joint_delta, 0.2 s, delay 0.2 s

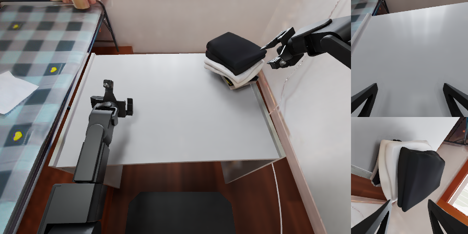R joints -58 46 60 -72 52 41 -31, 705 -310 191, 53 37 -76, 50 59 63, 55. L joints 5 -8 0 87 0 0 -34, 601 269 54, 84 9 -54, 2 -99 -13, 99. Torso joints 60. Base. Camera 219 27 572, 50 0 -86, 0 -100 0

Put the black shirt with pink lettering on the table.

R500482506532514471497501 B500500500
